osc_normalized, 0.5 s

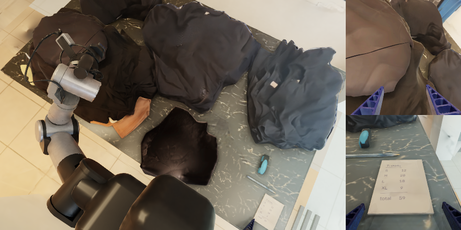R 189 -413 23, 95 0 -33, 0 -100 0, 102. L 395 541 295, 63 57 -53, 78 -47 42, 58. Camera 141 11 981, 26 17 -95, 53 -85 0

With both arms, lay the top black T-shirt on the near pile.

[0.088, 0.044, 0.230, 0.005, -0.035, 0.061, -1.00, 0.002, -0.018, -0.104, -0.092, -0.245, 0.188, -0.09]
